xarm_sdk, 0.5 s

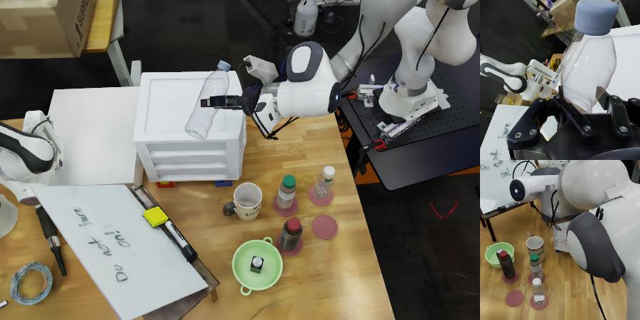R 748 62 425, 73 -54 -41, -63 -32 -71, 55. Camera 888 728 1255, -16 -49 -86, -95 32 0
arm.set_servo_cartesian([748.4, 61.9, 424.6, -120.0, -35.1, -108.3])
arm.set_gripper_position(563)

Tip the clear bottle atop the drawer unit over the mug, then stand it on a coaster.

arm.set_servo_cartesian([757.7, 192.3, 345.7, -106.6, 3.4, -118.1])
arm.set_gripper_position(148)
